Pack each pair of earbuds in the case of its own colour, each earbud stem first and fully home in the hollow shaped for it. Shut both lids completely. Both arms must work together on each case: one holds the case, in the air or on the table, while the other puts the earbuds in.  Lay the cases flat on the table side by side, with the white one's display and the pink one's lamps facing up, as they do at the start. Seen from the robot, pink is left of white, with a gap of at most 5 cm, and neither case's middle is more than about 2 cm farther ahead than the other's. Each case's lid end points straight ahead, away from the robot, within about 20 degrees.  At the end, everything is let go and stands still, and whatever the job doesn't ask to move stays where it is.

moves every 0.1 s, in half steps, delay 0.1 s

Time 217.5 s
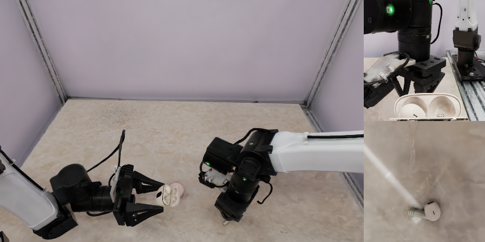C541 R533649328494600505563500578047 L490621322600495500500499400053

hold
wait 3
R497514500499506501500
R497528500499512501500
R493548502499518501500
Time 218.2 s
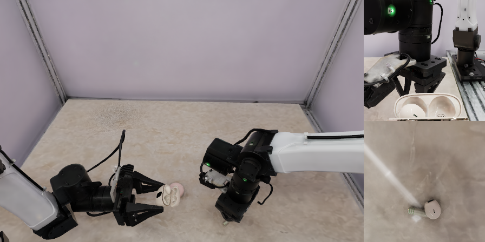C541 R533650327495600505564500577047 L490621322600495500500498400053

R489560506500520503500
R486556515503518506500
R488544522504514507500
R484530520506508508500
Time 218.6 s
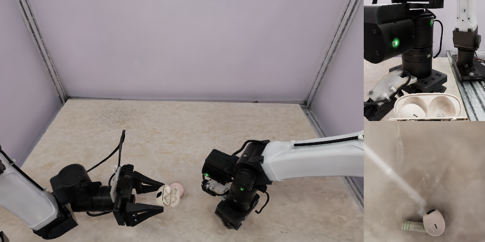C541 R535659326498600503569500572047 L490621322600495500500498400053

R481522518506504508500
R482520513504502507500
R486518512503502506500
R489512512503502506500
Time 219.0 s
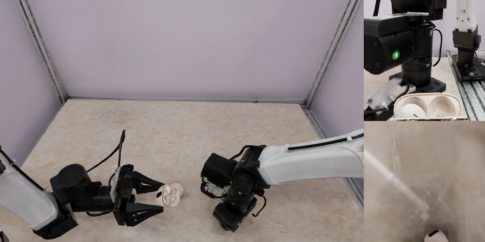C541 R534662327496600504570500571047 L490621322600495500500498400053

R492508512
R493504510
R493502510
R493502510
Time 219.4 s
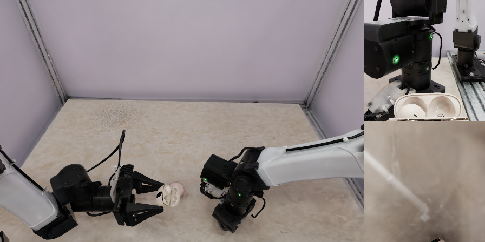C541 R533663327496600504570500571047 L490621322600495500500499400053

R493500510
R493500507
R496500504
R497500503
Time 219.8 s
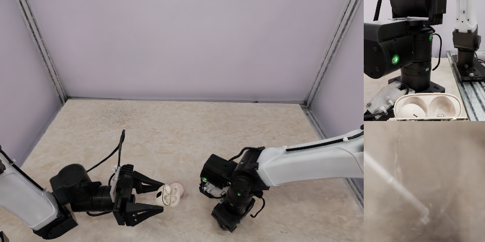C541 R532663328494600505570500571047 L490621322600495500500499400053

hold
hold
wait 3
R500500500500502500495
R500500500500502500495
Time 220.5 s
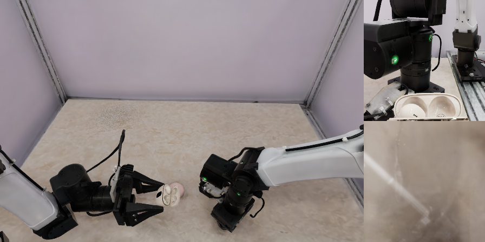C541 R532663328494600505571501571046 L490621322600495500500499400053

R500500500500500500492
R500500500500500500492
R500500500500500500492
R500500500500500500492
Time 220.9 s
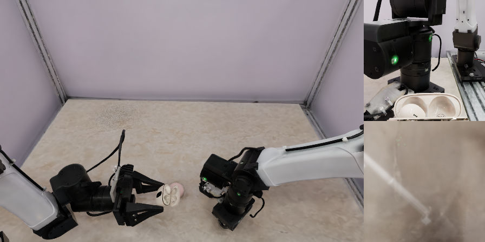C541 R532663328494600505571501571035 L490621322600495500500499400053

R500500500500500500492
R500500500500500500492
R500500500500500500495
R500500500500500500495
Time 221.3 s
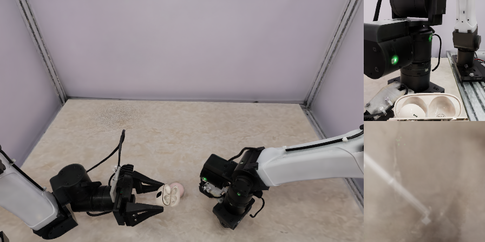C541 R532663328494600505571501571030 L490621322600495500500499400053

hold
R500500500500500500506
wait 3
R496470502
R492442503503500503500
R489422523501514501500
R487408543501528501500
R485428580501554501500
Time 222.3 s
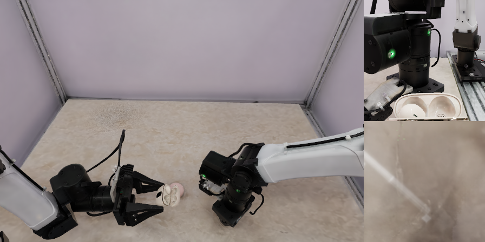C541 R531659329495600505573501569030 L490621322600495500500499400053

R492458605499576499500
R504492619496590496500
R511508623494598492500
R515504624498598496500
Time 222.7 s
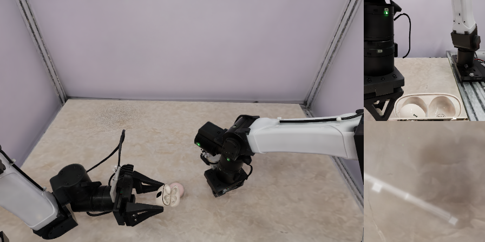C541 R529654349496600506594502534030 L490621322600495500500499400053

R511494628504596498500
R513506603506578500500
R514522576506560500500
R515536531501536496500
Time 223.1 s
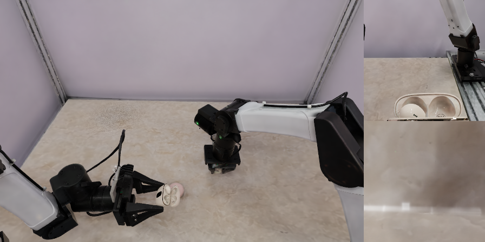C541 R530657367498600508600503493030 L490621322600495500500499400053

R509538508500518494500
R503526503501508496500
R506520500
R508514497
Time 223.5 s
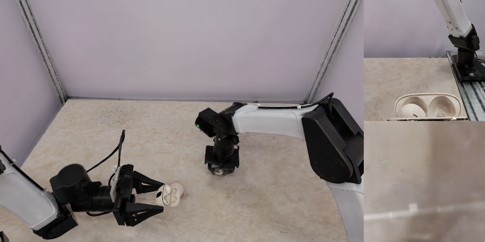C541 R531662368500600507599501485030 L490621322600495500500499400053

R507510498
R506504500
R504502501
R506502500
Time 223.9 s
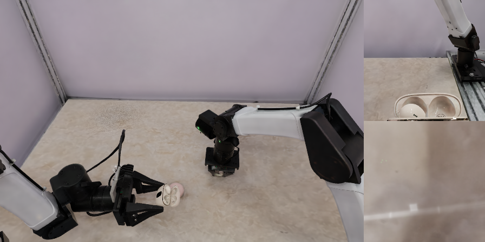C541 R531663367500600507599501485030 L490621322600495500500499400053

R506502500
R506502500
hold
hold
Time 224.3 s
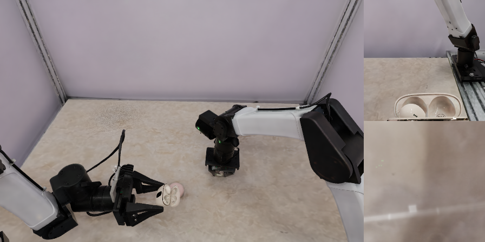C541 R532663367501600507599500485030 L490621322600495500500499400053

hold
hold
hold
hold
R499500499500500500521
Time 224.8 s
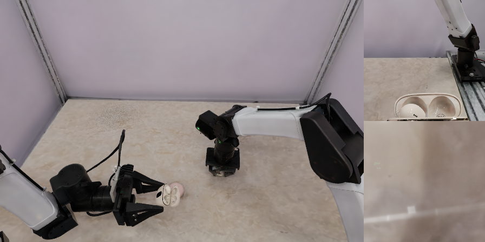C541 R532663368502600508599500484030 L490621322600495500500499400053

R499500499500500500521
R499500499500500500516
hold
hold
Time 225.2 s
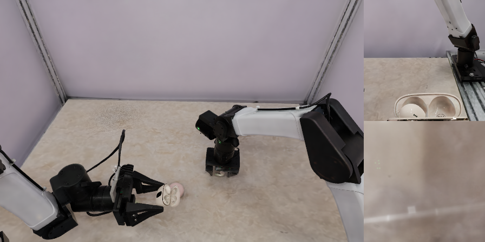C541 R532663368502600508599500484050 L490621322600495500500499400053

hold
R497474500500498503500
R493448502500494506500
R479420496502494507500
R463394495505492513500
R465390525514480529500
R479402546520468540500
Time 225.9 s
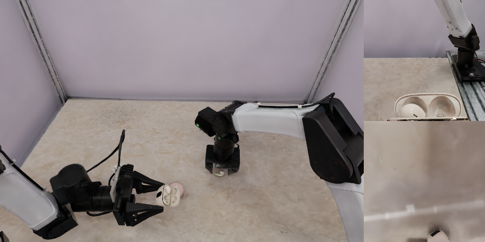C541 R531658368502600508599500485050 L490621322600495500500499400053

R499428551521448550495
R511456549523432554495
R514470541531420554492
R498466534541410558492
